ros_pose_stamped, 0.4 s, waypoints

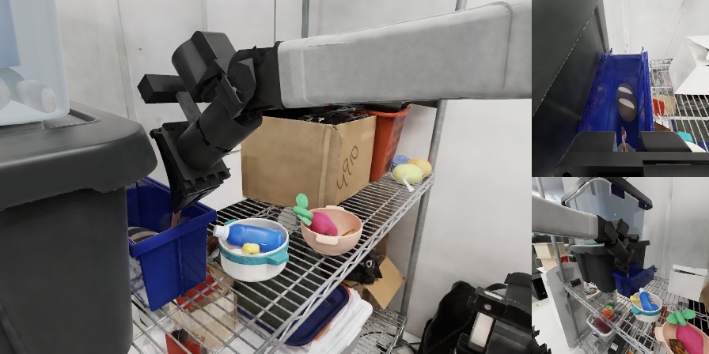R 629 78 149, 76 14 -63, 11 -99 -9, 3. Camera 241 291 358, 65 -67 -36, -72 -70 0
pose: {position: {x: 0.6292, y: 0.0776, z: 0.1491}, orientation: {x: -0.903, y: -0.033, z: -0.424, w: 0.063}}
gripper: {position: 0.0029}

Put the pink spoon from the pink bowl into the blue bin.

pose: {position: {x: 0.6306, y: 0.0803, z: 0.1349}, orientation: {x: -0.906, y: -0.032, z: -0.417, w: 0.064}}
gripper: {position: 0.0000}
